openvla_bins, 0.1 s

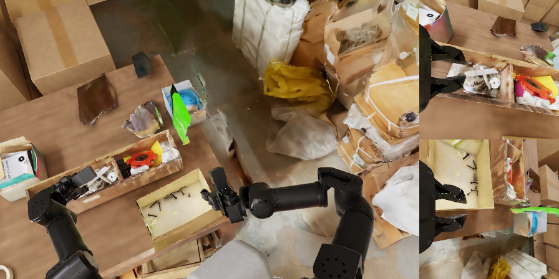R -3 193 1302, -32 -11 94, 89 -37 26, 29. L -503 169 1319, 0 -5 100, 56 83 4, 28. Camera 2140, 0 -47 -88

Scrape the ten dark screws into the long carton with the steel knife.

129 128 124 128 128 128 82 127 127 125 128 128 128 77
